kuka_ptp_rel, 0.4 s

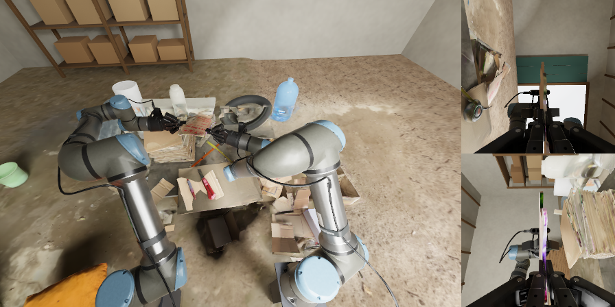R joints -63 -129 -106 56 127 91, 622 34 282, 47 88 0, 0 0 -100, 5. L joints -69 -137 -54 -166 24 88, 686 159 286, -4 -100 0, 0 0 100, 5. Camera -63 -51 897, 65 -2 -76, -6 -100 -2

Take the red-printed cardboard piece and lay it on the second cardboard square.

R: PTP_REL {A1 -1.00, A2 0.60, A3 -1.39, A4 0.82, A5 1.06, A6 -0.12}
R: GRIP(45.9)
L: PTP_REL {A1 0.26, A2 -0.07, A3 0.02, A4 -0.20, A5 0.06, A6 0.22}
L: GRIP(0.0)
